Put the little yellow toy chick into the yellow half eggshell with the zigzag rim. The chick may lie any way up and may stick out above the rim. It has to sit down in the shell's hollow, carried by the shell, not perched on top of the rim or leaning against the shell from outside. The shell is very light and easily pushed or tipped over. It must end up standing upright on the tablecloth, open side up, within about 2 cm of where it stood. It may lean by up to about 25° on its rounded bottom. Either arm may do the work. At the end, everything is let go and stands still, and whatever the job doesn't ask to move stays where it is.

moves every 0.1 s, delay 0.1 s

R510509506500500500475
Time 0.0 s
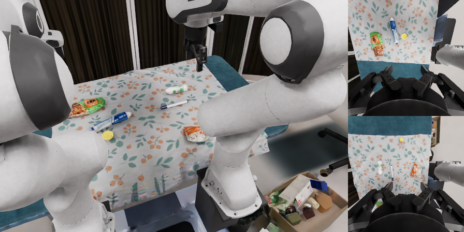C543 R520627452501600498538498408085e563541344 L402627409501600499538499408085e446540300

R520518513500500500475
R525523515500500500479
R531530518500499500487
R534534520
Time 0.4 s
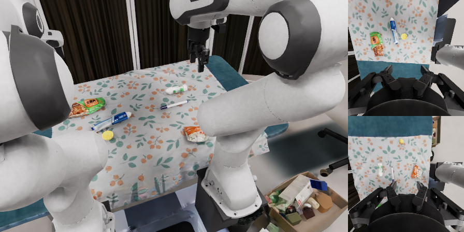C543 R524629455500600498537498407062e562540345 L402627409501600499538499408085e446540300

R536536521
R528529516
R528529516
R529530517
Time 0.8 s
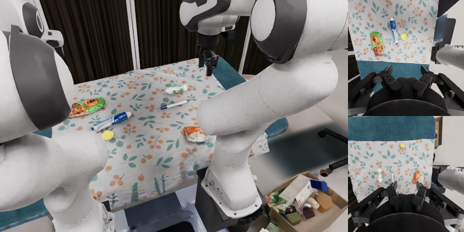C543 R533637461500600498536498407059e560538351 L402627409501600499538499408085e446540300

R533533519
R527527514
R528529515
R530530517
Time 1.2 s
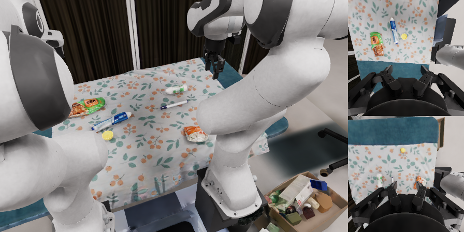C543 R540644465500600498536499407059e559536357 L402627409501600499538499408085e446540300

R534533520
R528527515
R529529516
R530529519500498499500
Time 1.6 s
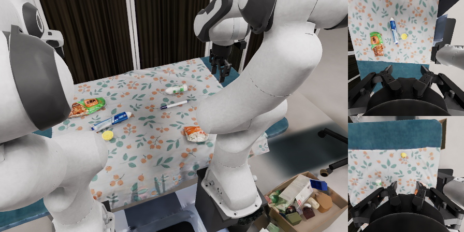C543 R548652469499600499536499407059e557534365 L402627409501600499538499408085e446540300

R534532522
R528526518
R529529518
R529531519
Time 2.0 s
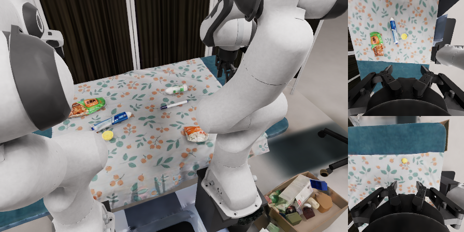C543 R556659474499600499536500407059e556533375 L402627409501600499538499408085e446540300

R531536521
R525530517
R524533516
R521533516500498500500
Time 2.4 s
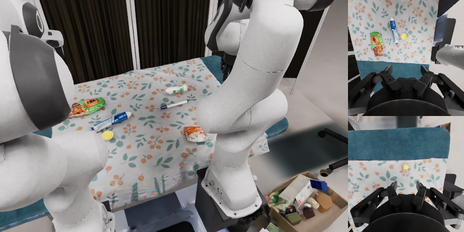C543 R563667478500600499537499407059e555533386 L402627409501600499538499408085e446540300

R520533515
R519532513
R515525510
R512522508
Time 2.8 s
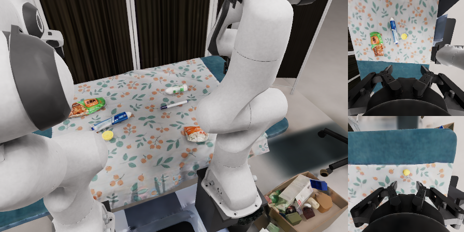C543 R568674482500600500537500407059e553535396 L402627409501600499538499408085e446540300

R509519507
R507517505
R507516504
R506516504
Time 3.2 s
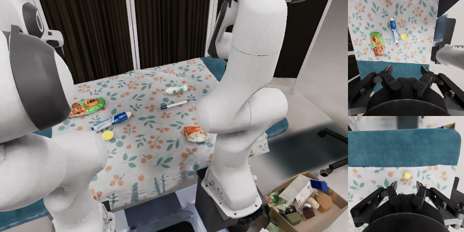C543 R569679483500600499537499407059e552536402 L402627409501600499538499408085e446540300

R506515504
R505515504
R505514503
R504511503
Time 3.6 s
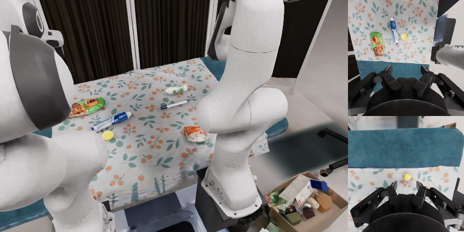C543 R570682483500600499537499407059e551537405 L402627409501600499538499408085e446540300

R503509502
R502506502
R502505502
R502505502
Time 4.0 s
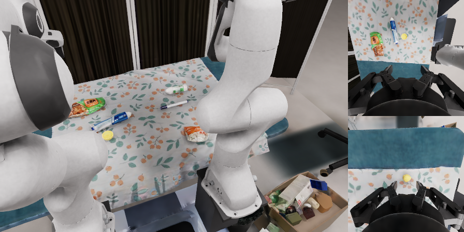C543 R571683483500600499538499407059e551538407 L402627409501600499538499408085e446540300

R502505502
R502504502
R501503501
R500502501
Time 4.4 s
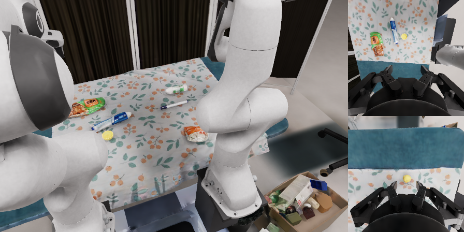C543 R571684484500600499538499408059e551538407 L402627409501600499538499408085e446540300

hold
hold
hold
hold
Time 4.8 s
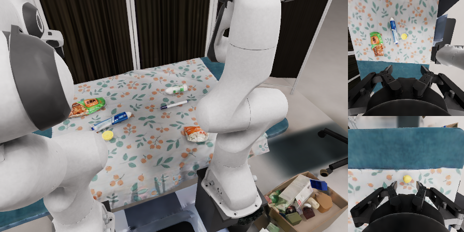C543 R571685484500600499539499408059e550539408 L402627409501600499538499408085e446540300

hold
R500509499
R499517499
R499523498
R500524497
R500519498
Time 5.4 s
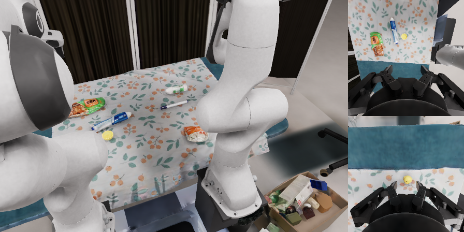C543 R571688484499600500538500408059e550540411 L402627409501600499538499408085e446540300

R501515499
R501512501
R501510502
R501510502
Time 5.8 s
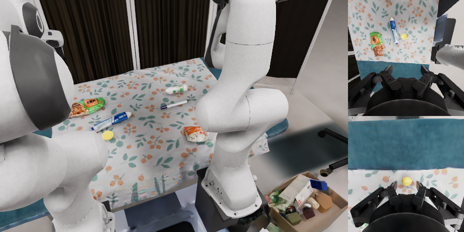C543 R571693483500600499538500408059e549542416 L402627409501600499538499408085e446540300

R500511501
R500511501
R500509501
R501506501
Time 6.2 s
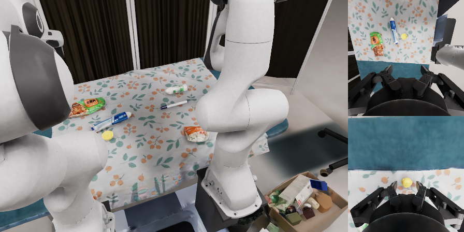C543 R571696483500600499538500408059e549543418 L402627409501600499538499408085e446540300

R501503502
R501501502
hold
hold
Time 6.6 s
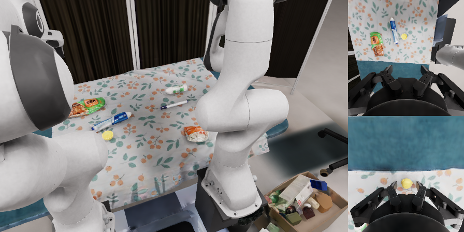C543 R571697484500600499538499408059e549544419 L402627409501600499538499408085e446540300

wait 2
R500501500501500500460
R500501500501500500460
R500501499500500500460
R500501498500500500460
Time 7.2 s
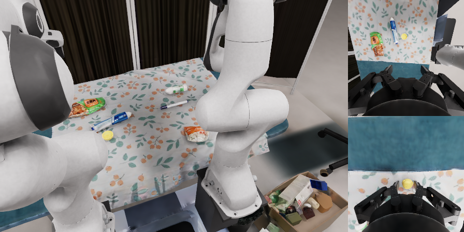C543 R571697484500600500538500408043e549544419 L402627409501600499538499408085e446540300

R499501499500500500462
R499501499500500500470
R499501499500500500472
R499500499500500500472
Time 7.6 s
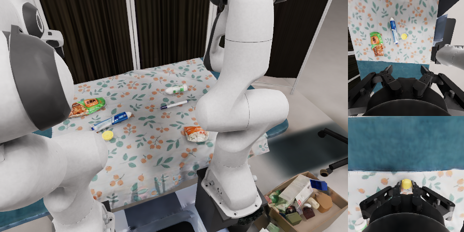C543 R571697484500600500538500408028e549544419 L402627409501600499538499408085e446540300

R499484499500500500472
R498468498
R489448495
R479430489
R464436481499502501490
R454448473499503502490
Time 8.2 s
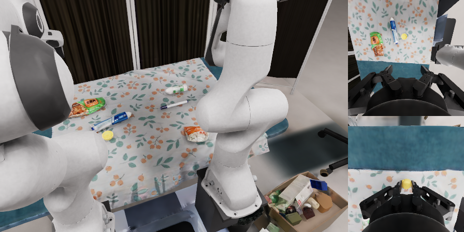C543 R570687486502600501540500409028e549540411 L402627409501600499538499408085e446540300

R450463468499503502490
R463477470498503501490
R463486471498503500490
R462491471498503500490
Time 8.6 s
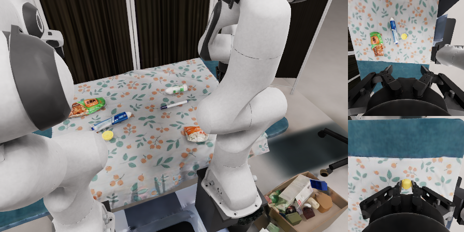C543 R557677482500600502540502408028e551535397 L402627409501600499538499408085e446540300

R457493471498502500490
R465493475
R464492476
R463492475
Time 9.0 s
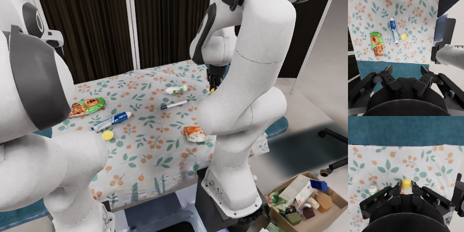C543 R546677476499600501540501408028e550534393 L402627409501600499538499408085e446540300

R458492474499503499490
R466492477
R465493476
R465493476
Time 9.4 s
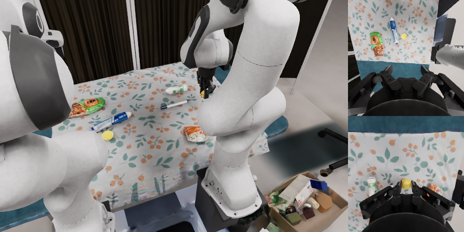C543 R534677472499600500540501408028e549533390 L402627409501600499538499408085e446540300

R460493474
R468493478
R466493477
R465493477
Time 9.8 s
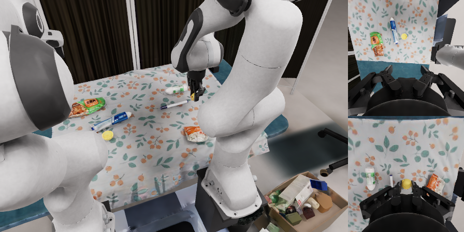C543 R523677467500600500540500408028e548533388 L402627409501600499538499408085e446540300

R460493475
R467493478
R466494478499503500490
R465494477499503500490
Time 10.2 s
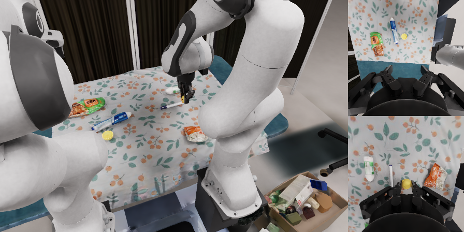C543 R512676463500600500541500409028e546533387 L402627409501600499538499408085e446540300

R461494476499503500490
R468494479500503500490
R466494480500504499490
R464494481500504499490
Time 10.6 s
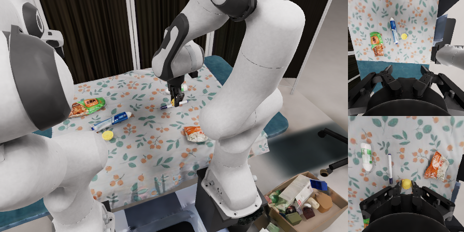C543 R502676457500600500541500409028e544533386 L402627409501600499538499408085e446540300

R459494480500504500490
R466495484499503500490
R465496484499503499490
R463497484499504499490
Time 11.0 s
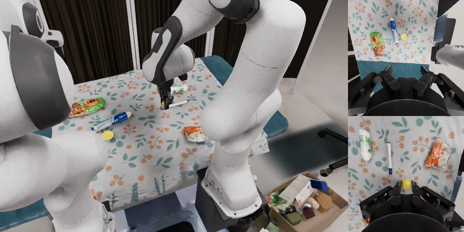C543 R491675452499600501541502409028e542533385 L402627409501600499538499408085e446540300

R458498482498504499490
R466499484498503498490
R465499484498503498490
R463499484498504498490
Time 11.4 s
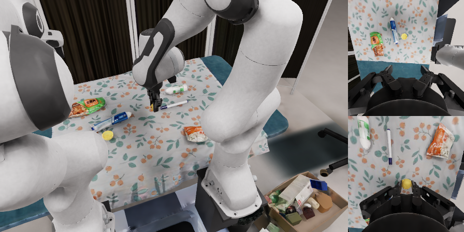C543 R480675448498600502541502409028e539534386 L402627409501600499538499408085e446540300

R459499482498504498490
R467499485498503498490
R466499484498503497490
R465499484498503497490
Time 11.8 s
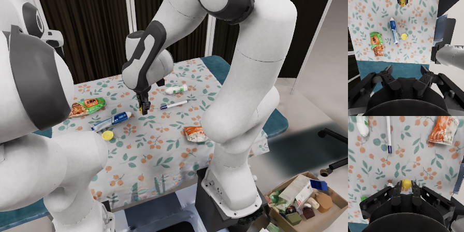C543 R468675443497600501541502409028e535534388 L402627409501600499538499408085e446540300

R460498482498504497490
R468498486499503496490
R467499486499503496490
R466499487500503496490
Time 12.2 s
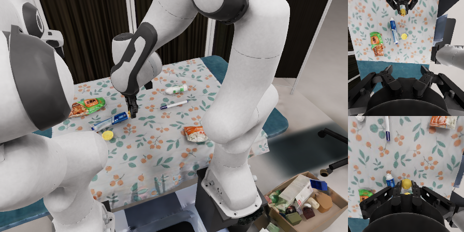C543 R457675438497600500540502408028e531535390 L402627409501600499538499408085e446540300

R461499485500503496490
R469499488500502496490
R468502488500502496490
R470504490500502496490
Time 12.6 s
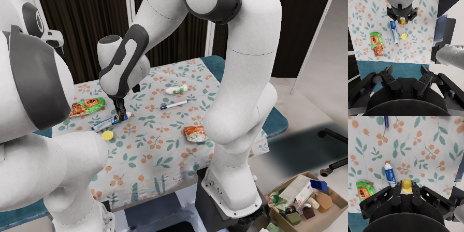C543 R446675434496600500540501408028e526537392 L402627409501600499538499408085e446540300

R471505491500503495490
R474505492500503495490
R481504495501503495490
R487506497501502496490
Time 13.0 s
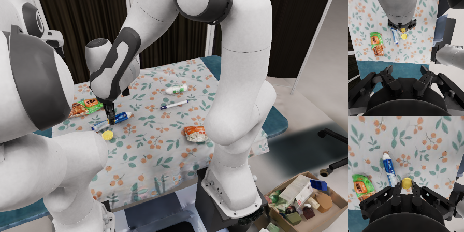C543 R437677430496600499540500408028e521539395 L402627409501600499538499408085e446540300

R492508499501502496490
R495508500502502496490
R496508501502503496490
R495507501502503497490
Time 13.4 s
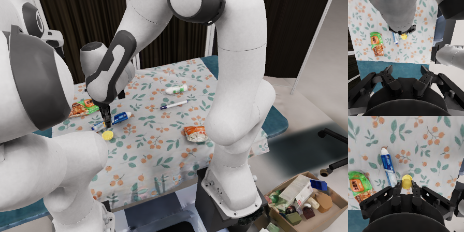C543 R434679428497600498540499408028e518541397 L402627409501600499538499408085e446540300

R495507502502502497490
R495507502502502497490
R495506503503502498490
R497504504503502498490
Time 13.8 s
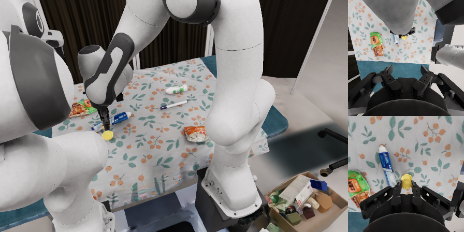C543 R432682427498600497540498408028e516542399 L402627409501600499538499408085e446540300

R498501504503502498490
R499499505503503498490
R499498506503503498490
R500498506503502498490
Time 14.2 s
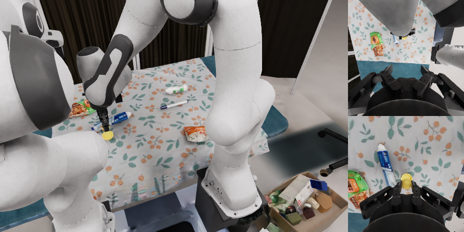C543 R432683427499600498540498408028e515543399 L402627409501600499538499408085e446540300

R500499504502502498490
R501500502
R502500501
R503500500
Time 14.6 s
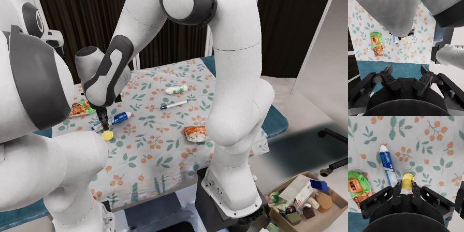C543 R431683428499600500538500408028e514543399 L402627409501600499538499408085e446540300

R502499500
hold
hold
hold
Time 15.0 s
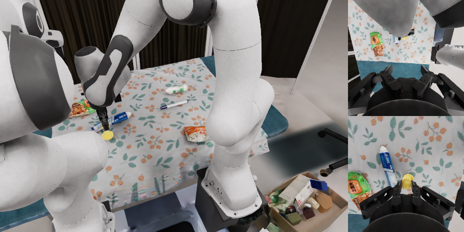C543 R432683428500600500538500407028e514543399 L402627409501600499538499408085e446540300

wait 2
R500508498
R500514497
R500518496
R499520496
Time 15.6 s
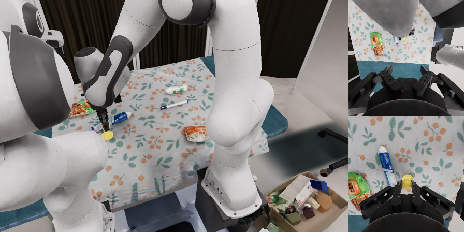C543 R432684428502600499538499408028e514544400 L402627409501600499538499408085e446540300

R497516498
R495513499501500503490
R495512501501500503490
R495511501501500503490
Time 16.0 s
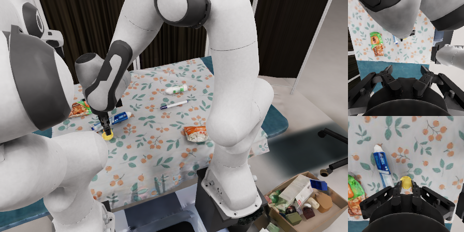C543 R433688427503600499538498408028e511545401 L402627409501600499538499408085e446540300

R495512501501500503490
R494512501501500504490
R494510501501501504490
R494507501501501503490
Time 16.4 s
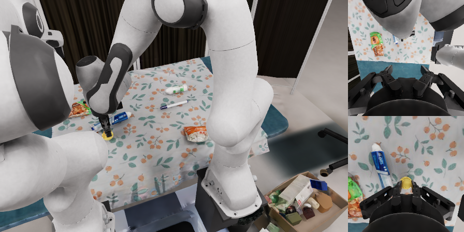C543 R433691427503600499538498408028e510546402 L402627409501600499538499408085e446540300

R495505501501500503490
R495503501501500503490
R495502501500500503490
R495502501500500503490
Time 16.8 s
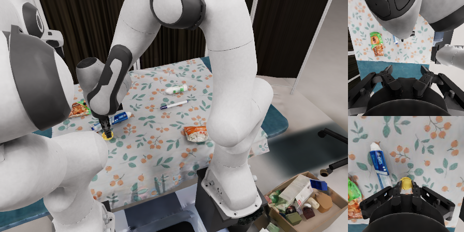C543 R433692426503600500538499408028e509547402 L402627409501600499538499408085e446540300

R496502501
R498502501
hold
hold
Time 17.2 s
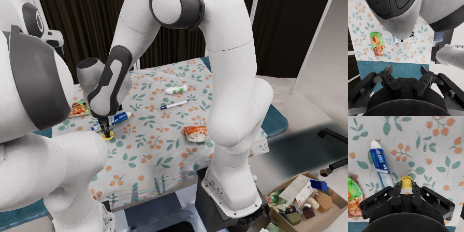C543 R432692427501600500538500408028e509547402 L402627409501600499538499408085e446540300

hold
hold
hold
R501499500500500500522
R501498500500500500522
